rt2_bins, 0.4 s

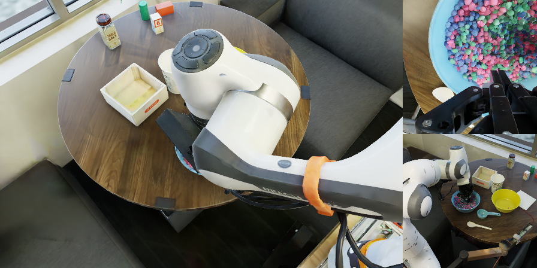R 456 105 85, 0 -21 -98, 100 -3 0, 4. Camera 264 332 666, 35 -30 -89, -64 -77 0

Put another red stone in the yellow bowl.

0 145 111 147 127 129 133 255
